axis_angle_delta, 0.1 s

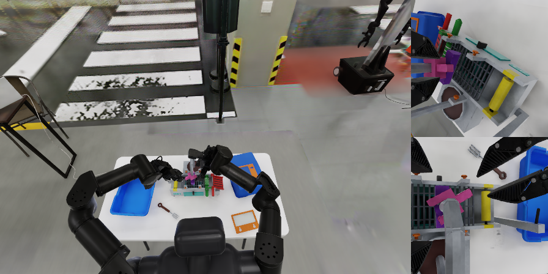R 529 13 224, 3 45 -89, 100 -3 1, 89. L 495 102 253, 26 -44 -86, 88 47 2, 26. Camera -77 -35 1304, 64 -1 -77, -5 -100 -2

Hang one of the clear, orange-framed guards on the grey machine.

right position: 0.0 0.0 0.2; rotation: -0.60 -0.76 0.26 0.1; gripper: 8.8
left position: 0.0 0.0 0.0; rotation: 0.30 -0.85 0.43 0.1
